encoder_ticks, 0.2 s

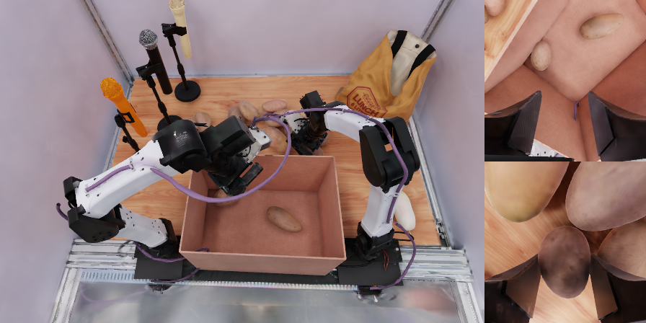R joints 22 110 73 -38 -10 -32, 343 -156 29, 17 25 -95, 83 -56 0, 63. L joints -66 76 92 -81 -5 -14, 109 81 272, 25 -35 -90, -77 -64 3, 64. Camera -200 15 947, 48 6 -88, 3 -100 -5
2299,3298,2874,1611,1933,1687,63,1300,2916,3099,1123,1995,1883,64

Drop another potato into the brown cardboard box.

2307,3244,2967,1480,1929,1695,22,1408,2951,3229,1057,1997,1939,62
